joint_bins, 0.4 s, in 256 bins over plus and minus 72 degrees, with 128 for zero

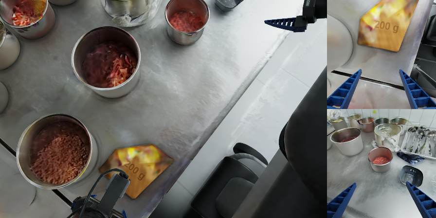R joints 34 -27 -54 -123 83 -71 38, 248 -414 222, 77 31 -55, 36 -93 -2, 101. L joints -8 66 -18 -131 -118 -79 -56, 263 247 98, 13 -21 -97, -98 -20 -9, 79. Camera 194 105 847, 16 -19 -97, -77 -63 0

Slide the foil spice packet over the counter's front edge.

128 128 128 128 128 128 128 255 97 115 94 151 121 117 133 185
